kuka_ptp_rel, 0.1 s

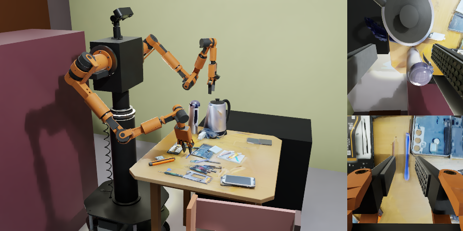R joints 137 -86 -128 -73 49 91 -44, 425 -19 41, 5 42 -91, 99 -11 0, 29. L joints -133 -81 110 -113 -39 146 -43, 458 385 283, 0 -2 -100, 0 -100 2, 73. Camera 938 -1679 890, -32 88 -34, 94 34 0

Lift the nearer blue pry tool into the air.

R: PTP_REL {A1 0.05, A2 0.16, A3 0.08, A4 0.49, A5 0.33, A6 -0.14, A7 -0.60}
R: GRIP(22.6)
